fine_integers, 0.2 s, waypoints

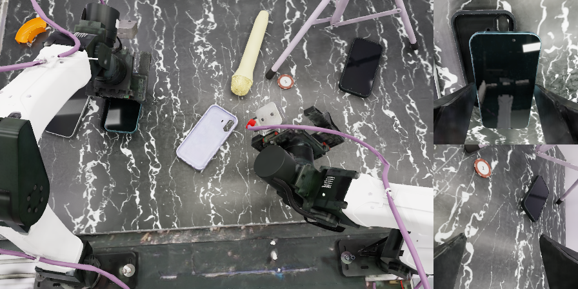R 262 -150 93, 93 -13 -35, 16 -73 67, 89. L 369 224 54, 31 -9 -95, -17 -98 4, 71. Camera -5 35 798, 32 -1 -95, -5 -100 -1
26218,-15027,9253,21108,7277,13797,8935,36877,22407,5411,30214,-2557,4962,7146

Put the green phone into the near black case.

26877,-19669,7996,23162,4829,12921,9020,36651,23162,4480,30603,-2432,5001,3075
